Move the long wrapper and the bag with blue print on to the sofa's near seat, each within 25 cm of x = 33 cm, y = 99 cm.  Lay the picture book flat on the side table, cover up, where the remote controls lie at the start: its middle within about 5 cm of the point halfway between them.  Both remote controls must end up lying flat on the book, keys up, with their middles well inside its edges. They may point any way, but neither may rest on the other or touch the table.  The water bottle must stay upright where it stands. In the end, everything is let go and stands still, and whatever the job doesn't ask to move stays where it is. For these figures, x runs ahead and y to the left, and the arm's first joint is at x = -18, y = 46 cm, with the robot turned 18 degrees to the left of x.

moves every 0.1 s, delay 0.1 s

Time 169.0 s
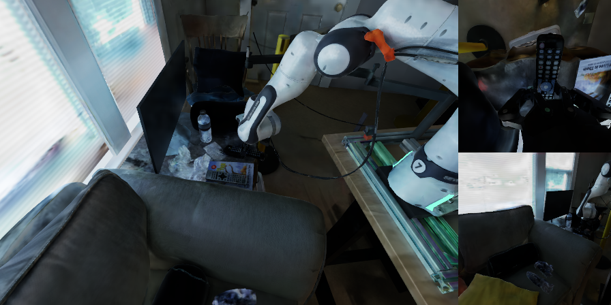C548 R520703435487599504475500403048e575548386

R483471471500496500490
R479481464500495500490
R476491459500495500490
R475497459500495500490
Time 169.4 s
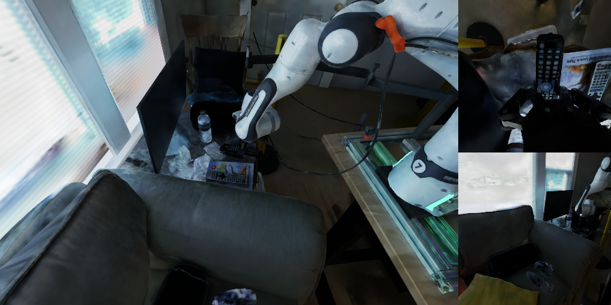C548 R515697426487599502480500402048e573542382

R476499464500495500490
R476501469501495501490
R478502474501496501490
R481503479501497501490
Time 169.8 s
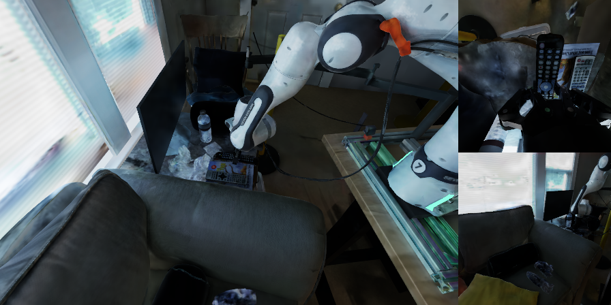C548 R508698414487599501485499401048e569542376

R483504484501497501490
R487505490
R489509496
R491512501
